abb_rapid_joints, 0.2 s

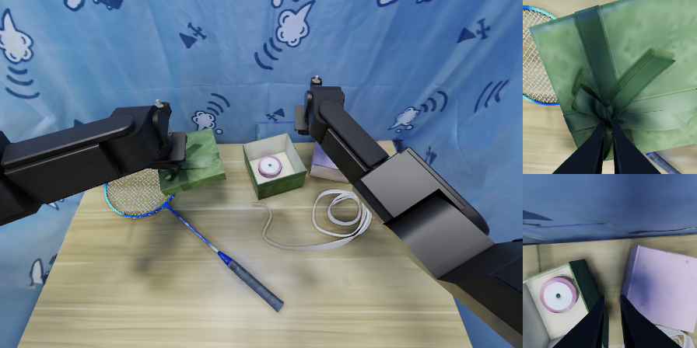R joints -37 6 37 -68 -22 -34 76, 666 -109 145, 35 -2 -94, -6 -100 0, 14. L joints 50 -43 -75 106 69 63 -68, 529 232 185, 18 2 -98, 6 -100 0, 8. Torso joints 17. Base. Camera 218 23 636, 53 1 -85, 0 -100 -1
T_ROB_R: MoveAbsJ [-36.9,5.8,36.7,-67.8,-21.5,-34.1,76.4], vmax, fine, tool0;
T_ROB_R: g_MoveTo 14.5;
T_ROB_L: MoveAbsJ [49.7,-43.4,-75.1,105.6,69.5,63.0,-67.6], vmax, fine, tool0;
T_ROB_L: g_MoveTo 8.2;
Set_torso [16.8];
Set_base [0.0,0.0,0.0];

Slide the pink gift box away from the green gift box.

T_ROB_R: MoveAbsJ [-36.9,5.7,35.7,-64.8,-21.5,-34.7,70.2], vmax, fine, tool0;
T_ROB_R: g_MoveTo 14.6;
T_ROB_L: g_MoveTo 3.9;
